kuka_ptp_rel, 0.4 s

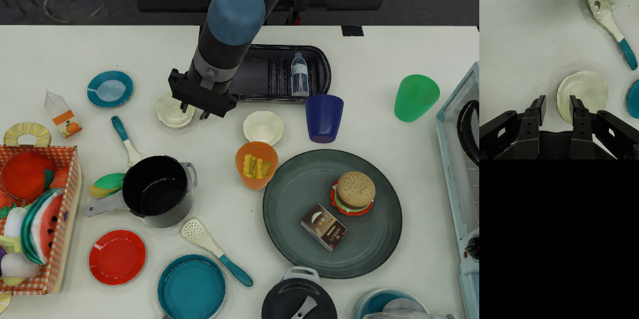R joints -205 -72 128 -150 -108 -11, 443 -145 53, -8 -30 -95, -25 -92 31, 30. Camera 924 -56 743, -47 0 -88, 0 100 0

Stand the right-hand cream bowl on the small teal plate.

PTP_REL {A1 -0.05, A2 0.31, A3 -0.05, A4 -0.17, A5 -0.12, A6 -0.04}
GRIP(0.3)
